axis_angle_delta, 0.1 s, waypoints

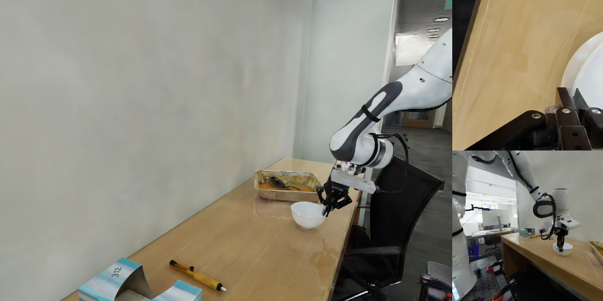R 516 -172 63, 25 11 -96, 88 39 27, 5. Camera 314 767 499, 55 -80 -23, -82 -57 1

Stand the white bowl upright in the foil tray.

position: 0.0 0.0 0.9; rotation: -0.32 0.49 0.81 0.3; gripper: 0.0
